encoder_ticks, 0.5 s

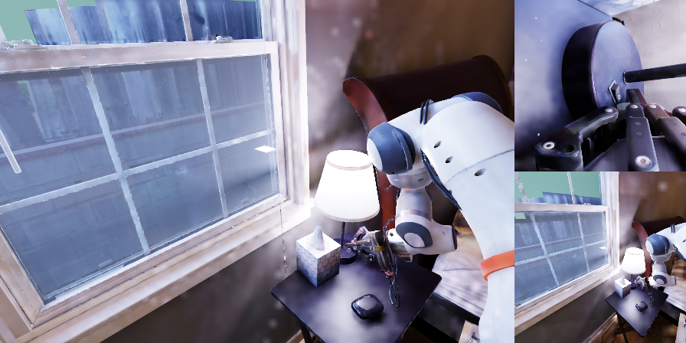R joints -33 53 -22 -113 118 111 -49, 480 -409 46, 87 11 -48, 49 -24 84, 0. Camera 110 353 728, 70 -60 -39, -68 -72 -9
1667,2653,1796,760,3392,3314,1494,0

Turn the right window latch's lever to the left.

1636,2551,1714,668,3207,3235,1410,61
